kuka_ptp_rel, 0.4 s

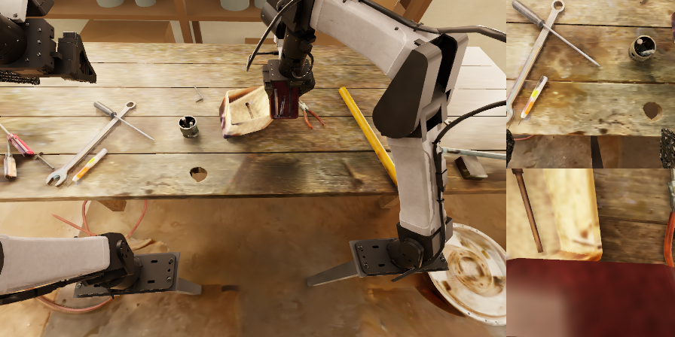R joints 31 132 132 -81 5 29, 417 -74 140, 17 1 -99, 2 -100 -1, 79. L joints 11 76 98 -84 7 10, 273 346 312, 46 -2 -89, -2 -100 1, 94. Camera -70 56 560, 51 -6 -86, -7 -100 3

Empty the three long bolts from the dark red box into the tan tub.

R: PTP_REL {A1 2.10, A2 2.94, A3 3.64, A4 8.09, A5 1.63, A6 -4.69}
R: GRIP(38.1)
